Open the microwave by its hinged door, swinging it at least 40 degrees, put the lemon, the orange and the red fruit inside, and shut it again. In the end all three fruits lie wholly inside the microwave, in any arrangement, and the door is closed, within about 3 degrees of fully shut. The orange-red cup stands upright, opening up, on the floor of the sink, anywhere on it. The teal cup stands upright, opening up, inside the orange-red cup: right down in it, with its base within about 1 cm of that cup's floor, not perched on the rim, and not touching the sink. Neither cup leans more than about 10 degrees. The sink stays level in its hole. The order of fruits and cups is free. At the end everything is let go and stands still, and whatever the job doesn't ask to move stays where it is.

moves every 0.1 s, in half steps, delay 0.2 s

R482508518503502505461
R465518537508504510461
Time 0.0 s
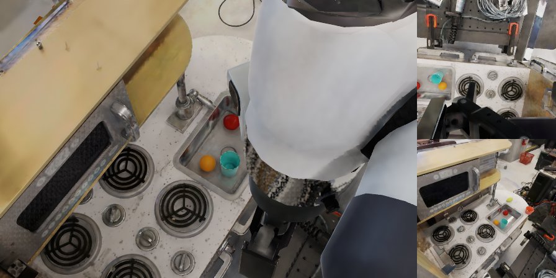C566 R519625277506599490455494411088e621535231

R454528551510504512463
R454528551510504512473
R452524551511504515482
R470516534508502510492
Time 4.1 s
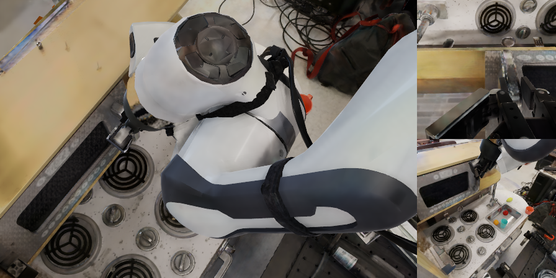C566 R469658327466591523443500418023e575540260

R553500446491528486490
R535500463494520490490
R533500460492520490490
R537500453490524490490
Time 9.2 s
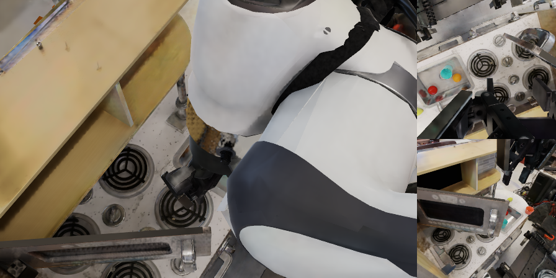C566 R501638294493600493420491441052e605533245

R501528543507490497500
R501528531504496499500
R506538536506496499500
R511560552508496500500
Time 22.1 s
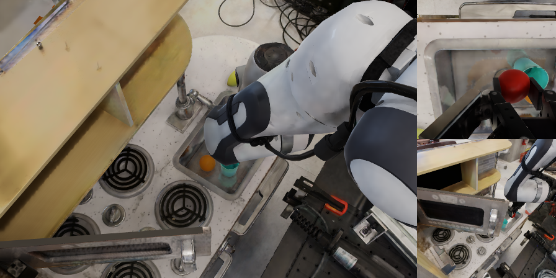C566 R523732349497600497447496415037e551575289

R474474431482484518490e500472473
R468472432483484523490e502472474
R460468432485484530490e504472474
R451464432487484532490e506472475
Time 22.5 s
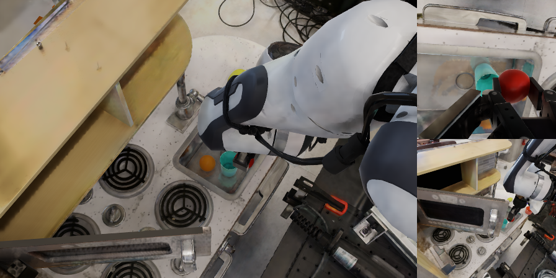C566 R518726335485597483459478411037e551569284

R445458435490484535490e506472475
R440456440494484538490e508472475
R434452445497486540490e508474475
R431448450501488541490e508476475
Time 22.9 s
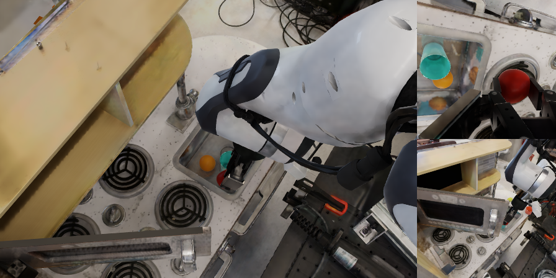C566 R506718321465590473477464410037e553563279

R430442456505488542490e509476475
R431440462507490543490e509476475
R431438470509494543490e511480480
R433436477511496543490e511480480
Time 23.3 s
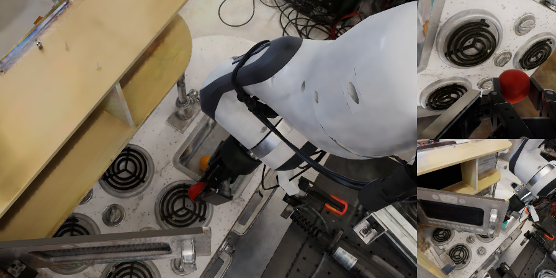C566 R491706311443576471497462408037e554558274

R437434480516496540490e511480480
R441434487518498539490e511482480
R444434492517500536490e512482482
R452436496517502534490e511486486
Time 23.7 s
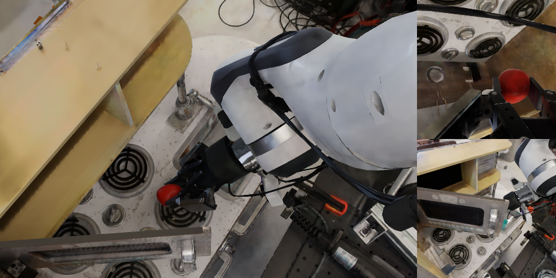C566 R478693307423559476509473404037e557554270

R459440501518502531490e511486486
R465444502519504527490e509486486
R469448503517504524490e509490488
R474454505516506522490e508490490
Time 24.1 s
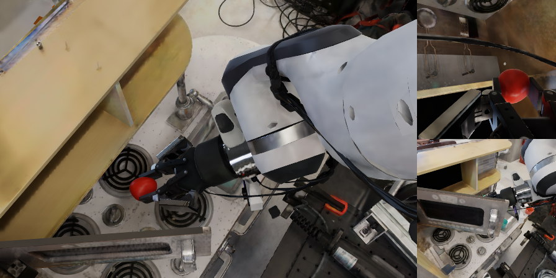C566 R469680307411543483513487402037e559551267

R480462506513504517490e506492493
R485470505510504512490e505494495
R489476504508502510490e503496495
R493486503505502507490e503498497
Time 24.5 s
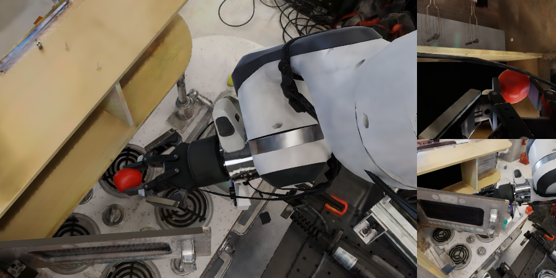C566 R464672308406533489511498401037e560549265

R498496502e500500500
hold
hold
hold
